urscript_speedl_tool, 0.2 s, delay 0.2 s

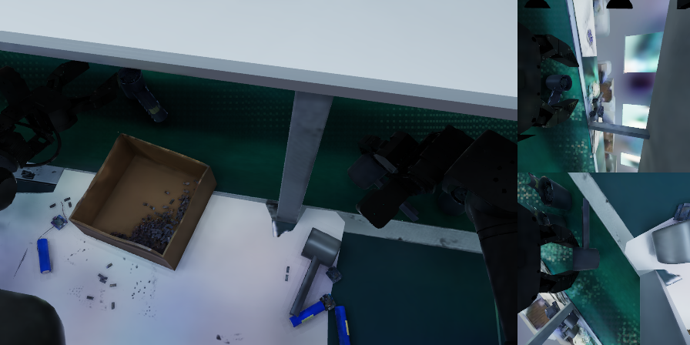R 248 691 381, 1 88 47, -73 -32 61, 59. L -342 641 579, 47 18 86, 88 0 -48, 82. Camera 770, 0 89 45, 100 0 0

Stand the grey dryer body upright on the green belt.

speedl(in_tool([-0.099, 0.080, 0.108, -0.05, -0.79, -0.65]), a=5) # right
rq_move(212) # right
speedl(in_tool([0.000, 0.000, 0.000, 0.00, 0.00, 0.00]), a=5) # left
rq_move(61) # left
